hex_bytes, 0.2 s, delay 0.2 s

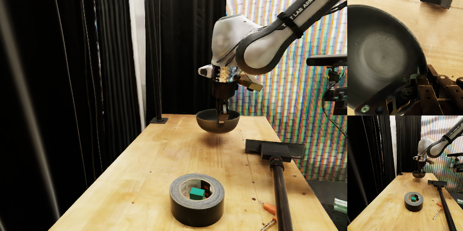R 157 253 681, 1 98 21, -7 21 -97, 4. Camera 359, -1 30 95, 100 4 0

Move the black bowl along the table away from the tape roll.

8696B7889800800800FF5
